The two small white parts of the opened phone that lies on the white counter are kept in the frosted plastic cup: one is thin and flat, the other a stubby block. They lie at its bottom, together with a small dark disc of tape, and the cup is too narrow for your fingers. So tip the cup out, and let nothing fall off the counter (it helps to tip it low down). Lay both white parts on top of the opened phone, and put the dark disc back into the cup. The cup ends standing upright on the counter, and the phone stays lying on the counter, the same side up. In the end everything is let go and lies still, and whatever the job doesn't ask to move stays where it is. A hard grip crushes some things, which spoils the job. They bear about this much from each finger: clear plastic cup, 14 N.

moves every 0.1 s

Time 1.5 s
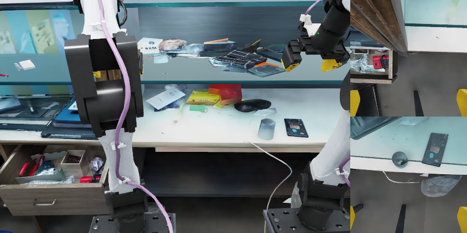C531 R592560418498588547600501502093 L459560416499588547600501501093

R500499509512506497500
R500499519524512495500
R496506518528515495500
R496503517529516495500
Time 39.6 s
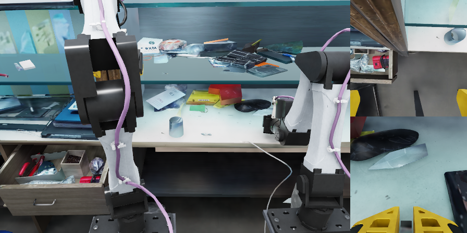C531 R596624454519536591598500480008 L459560416499588547600501501093

R544511514496493501500
R542515517495493502500
R542516516495494502500
R543515515495496502500
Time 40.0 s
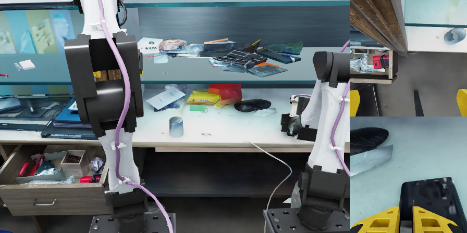C531 R614627459519539590598502478008 L459560416499588547600501501093

R527516512494496502500
R512517509493496501500
R499519505493495501500
R497522503492496501500
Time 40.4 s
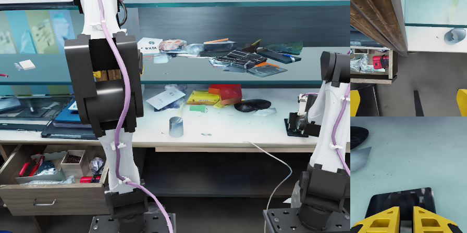C531 R621629463520542589597501478009 L459560416499588547600501501093

R495510501496497499500
R494498500500498498500
R494498498500498498519
R494499497500498498519
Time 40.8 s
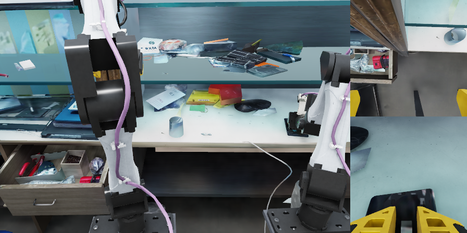C531 R621629464519542589598501478021 L459560416499588547600501501093

R494499497500498499511
R495499497
R495499497
R495499497
R498475508511498497500
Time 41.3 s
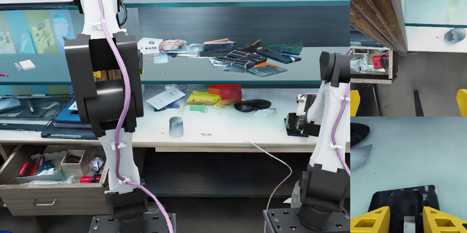C531 R621630463519543588598501479027 L459560416499588547600501501093

R502449519522498496500
R499444504525497495500
R494446485526496496500
R485459462519490497500
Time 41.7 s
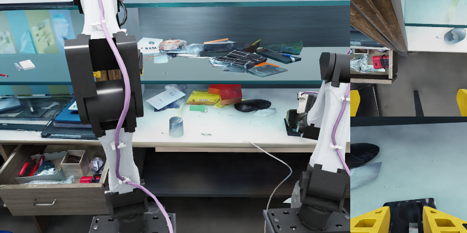C531 R618623461517530594598500482027 L459560416499588547600501501093

R480466451514485497500
R466471459511476497509
R448476470509468498509
R429486484506460500505
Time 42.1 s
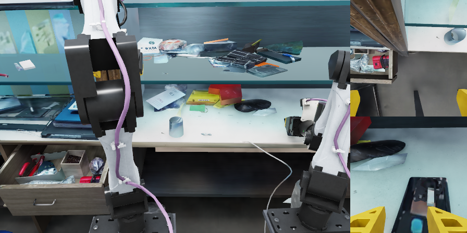C531 R609619447499526596600502501035 L459560416499588547600501501093

R420495488503457501500
R418498494502456502500
R419501495501456503500
R423505493499458504500
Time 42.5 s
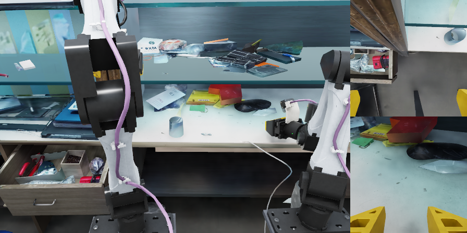C531 R585619445459525588591503541035 L459560416499588547600501501093

R425508493498458504500
R426512491497459504500
R428513489495460504500
R442512490495467502500
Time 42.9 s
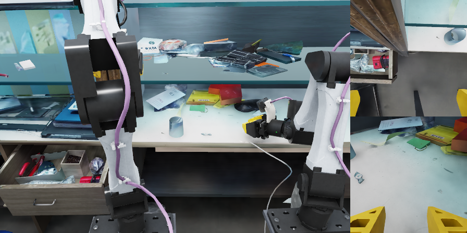C531 R562620444428524565568505573035 L459560416499588547600501501093

R456511491495473500500
R465514490493478499500
R467516489492479499500
R466518488491478499500
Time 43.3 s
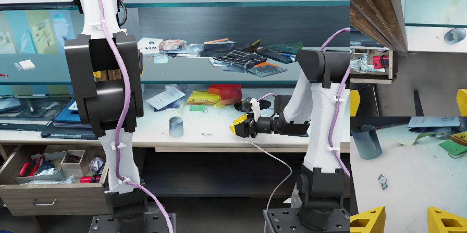C531 R550622443416527547550504586035 L459560416499588547600501501093

R466519487490478498500
R468516488491479498500
R468514489492480498500
R477505495498485498500
